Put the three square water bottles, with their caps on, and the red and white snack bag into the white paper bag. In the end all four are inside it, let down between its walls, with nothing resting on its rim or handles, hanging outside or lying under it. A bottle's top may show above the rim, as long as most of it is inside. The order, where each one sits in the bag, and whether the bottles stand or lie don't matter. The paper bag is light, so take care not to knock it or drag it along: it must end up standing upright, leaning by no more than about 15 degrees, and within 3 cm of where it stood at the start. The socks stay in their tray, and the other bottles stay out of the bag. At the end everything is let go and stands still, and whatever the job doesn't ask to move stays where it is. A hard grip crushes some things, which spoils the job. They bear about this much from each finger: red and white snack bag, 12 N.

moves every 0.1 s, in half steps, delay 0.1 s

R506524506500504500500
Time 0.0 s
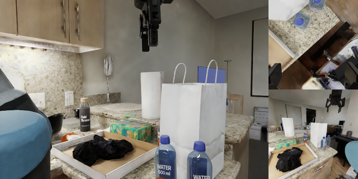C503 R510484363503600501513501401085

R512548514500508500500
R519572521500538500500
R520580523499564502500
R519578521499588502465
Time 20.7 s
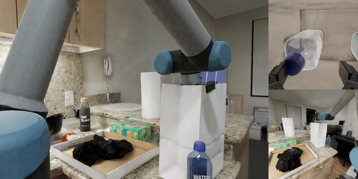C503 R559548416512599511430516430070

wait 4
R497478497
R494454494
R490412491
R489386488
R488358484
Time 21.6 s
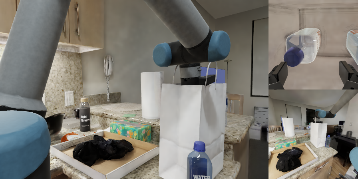C503 R557536414511599510430515430070

R487348481
R485340476
R483340474
R474362450501510498500
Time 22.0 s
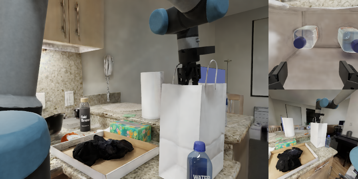C503 R553510410510599510430515430070

R468384429500522500500
R457430392501540504490
R453460371499550508490
R459500354501560511481
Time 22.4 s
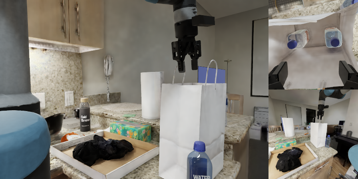C503 R545495394509599508417512445060

R468516353499564510490
R486544357499566510491
R497558367499564510500
R508592397499558508500
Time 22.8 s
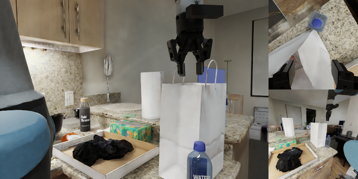C503 R541503368503600504402504482050

R510614423499556508500
R510634463500542506500
R509636484501532504500
R507608504499516502500
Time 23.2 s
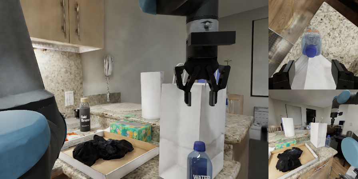C503 R543526359499600503401499510050

R506578506500508500500
R505534504
R502514501
hold
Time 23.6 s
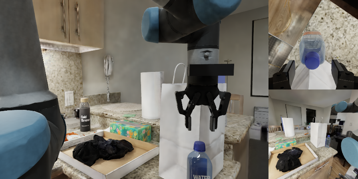C503 R543536360499600503401498514050

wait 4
R502516501500498500500
R503534503500496500500
R504556508500494500494
R503566511500494500494
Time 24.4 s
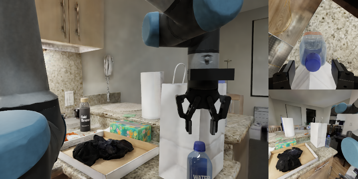C503 R544540360499600503401499512050

R503560511500496500494
R501546511
R500522506500500500476
R497510503500500500476
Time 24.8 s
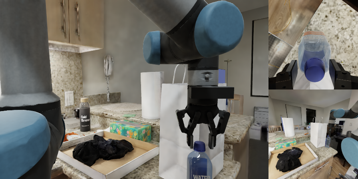C503 R544549362499600503401499510043

R497502501500500500477
R499502502500500500491
R500502500500500500491
R500502500500500500491
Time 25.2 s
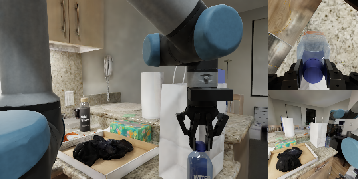C503 R544549362500600503401499511029

R497476495
R497450491
R495402482
R497372478
R494346481500496500490
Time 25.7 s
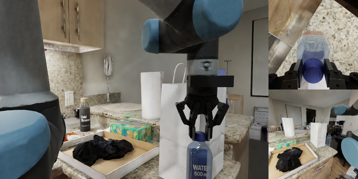C503 R543531359499600503401499510029

R490342486500494500490
R486340498500480500490
R483342507501470498490
R478344522501454498490
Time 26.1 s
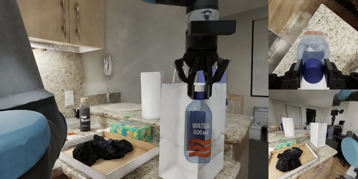C503 R541507359498600503400498500029

R474346529501448498490
R468348540501442498490
R466350546500442500490
R474358561500442500490
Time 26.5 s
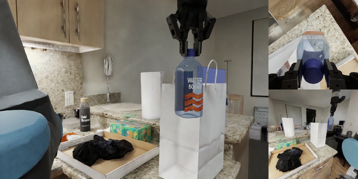C503 R535479365498600502406499466029

R483364570500442500490
R506394590500448500490
R522418602500454500490
R548462617500466500490
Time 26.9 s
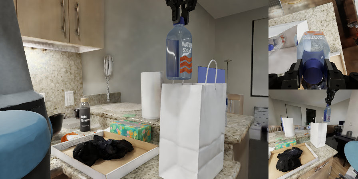C503 R536457383497600502424499435029

R560486620500474500490
R557510596500488500490
R543512569
R521510532
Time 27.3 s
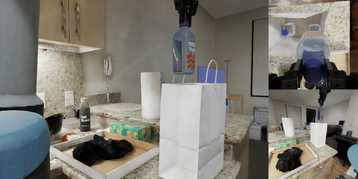C503 R546457399497600501429499429029

R510502516
hold
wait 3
R501522509498500499490
R503546516497500497490
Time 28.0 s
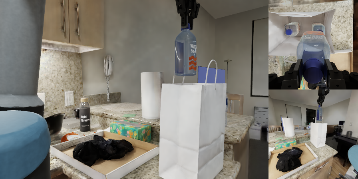C503 R546458400498600501429499429029

R508588528496500494490
R510612535494500494490
R510630539492500493490
R512634542492500493490
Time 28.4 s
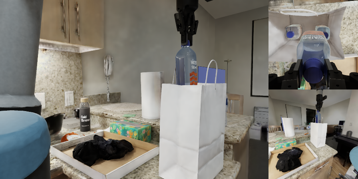C503 R548477406501600498429499429029

R512626529494500494490
R509614518495500496490
R508604502
R505602497
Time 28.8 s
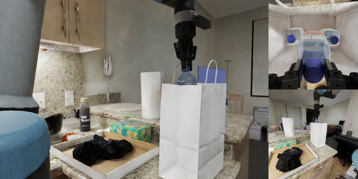C503 R550498410504600495430499429029

R507600492
R507598492
R509600490
R508600490
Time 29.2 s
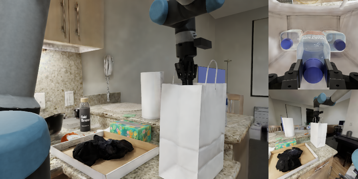C503 R551516409504600495430499429029

R510600489
R508598490
R509596490
R508594490
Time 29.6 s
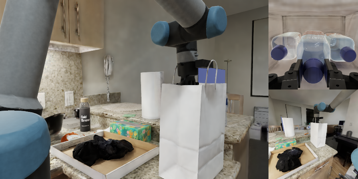C503 R552536408504600495430499429029

R508574490
R505554491
R504538493
R504536493
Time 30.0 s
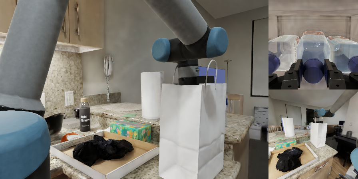C503 R553545407504600495430499429029

R504524495500500500519
R504512495500500500519
R501504496500500500519
R501502496500500500511
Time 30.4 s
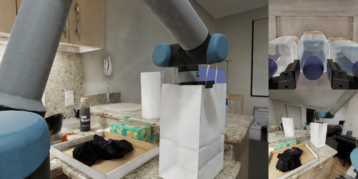C503 R553547407504600495430499429048

R501502496
hold
hold
hold
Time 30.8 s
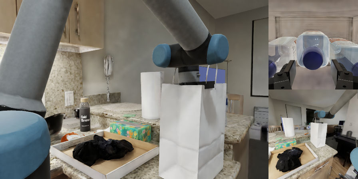C503 R553548407504600495430499429048

hold
hold
hold
hold
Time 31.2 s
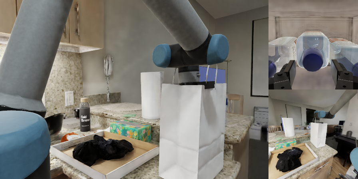C503 R553548407504600495430499429048

hold
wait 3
R498476499
R496454501
R494414504
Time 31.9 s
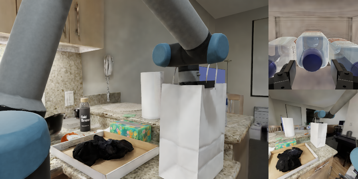C503 R553544406504600495430499429048

R493390508
R490362511
R487352513
R487344513
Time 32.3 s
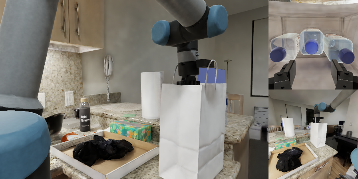C503 R551519408504600495430499429048

R489344513
R487344515
R484346516
R467362523500498500500
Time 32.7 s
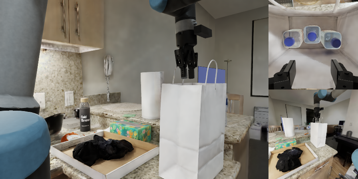C503 R549491410504600495430499429048

R457380530499498502500
R429426544499496504500
R414460556498494506500
R392516566498492508500
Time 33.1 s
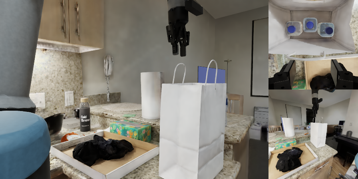C503 R539479417502600494431497427048

R387544570499490510500
R380572571498490512537
R384576572498490512537
R384582572496490513536
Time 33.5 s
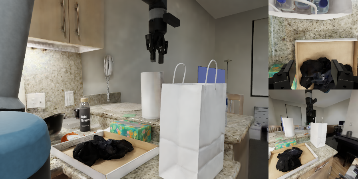C503 R518488429496600493436492423061

R385582570496488513524
R383582569496486513513
R383582569496486513500
R383582569496488513500
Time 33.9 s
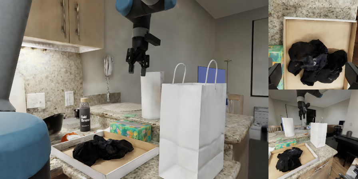C503 R498503441489599490443486419085

R383584569495488515500
R383582569498488514500
R383582569497486516500
R384580567498486514500
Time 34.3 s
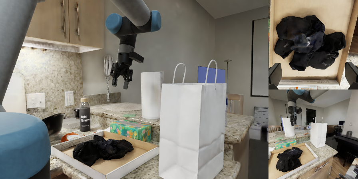C503 R477517454481597487452479415085

R384582567496486513500
R383582569496488511500
R383582569496490511500
R383580569496490511500
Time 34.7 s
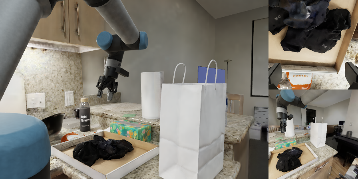C503 R454534467473595483461473412085

R383580569496490511500
R383582569497490510500
R383582569499492510500
R386580566498494508500
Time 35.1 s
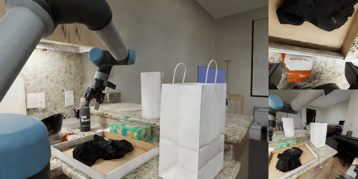C503 R436546478469593480467470410085

R389576563498496506500
R413562548
R436546534
R467524517
